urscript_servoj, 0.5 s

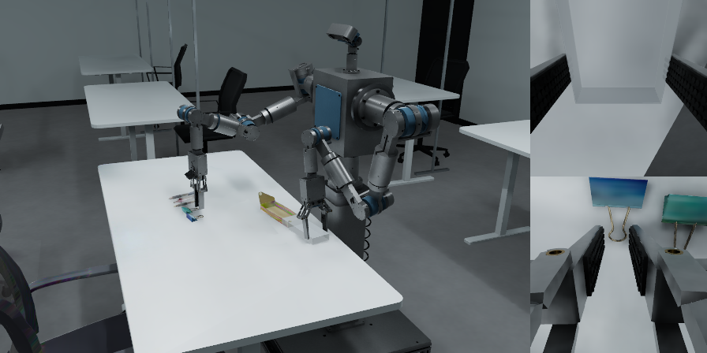R joints 160 -94 -108 -44 16 113 1, 544 -185 56, 0 0 -100, 26 -97 0, 21. L joints -86 -110 165 -118 16 145 15, 194 152 20, -4 16 -99, -98 -19 1, 73. Camera 951 1673 861, -32 -88 -34, -94 35 0
servoj([2.7929, -1.6433, -1.8787, -0.7741, 0.2866, 1.9648, 0.0259]) # right
rq_move(198) # right
servoj([-1.5027, -1.9146, 2.8782, -2.0639, 0.2713, 2.5274, 0.2567]) # left
rq_move(54) # left

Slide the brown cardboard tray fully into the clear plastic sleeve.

servoj([2.7937, -1.6439, -1.8727, -0.7807, 0.2851, 1.9775, 0.0211]) # right
rq_move(235) # right
rq_move(78) # left
